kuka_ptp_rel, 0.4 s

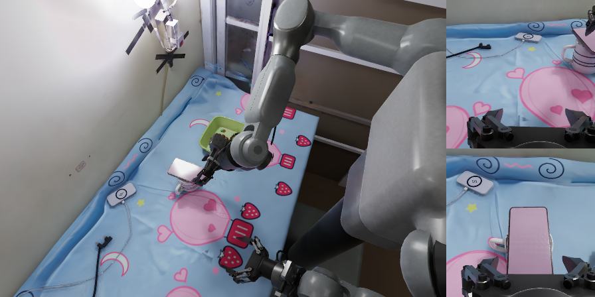R joints 18 70 -86 99 131 13 66, 505 3 135, 56 1 -83, 1 -100 0, 89. L joints 111 -75 -31 -125 -8 19 0, 302 211 129, 82 -12 -57, -15 -99 0, 89. Camera 266 370 979, 19 -49 -85, -93 -37 1

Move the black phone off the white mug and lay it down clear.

R: PTP_REL {A1 -2.38, A2 1.79, A3 -0.51, A4 -8.11, A5 -0.30, A6 -2.72, A7 -4.97}
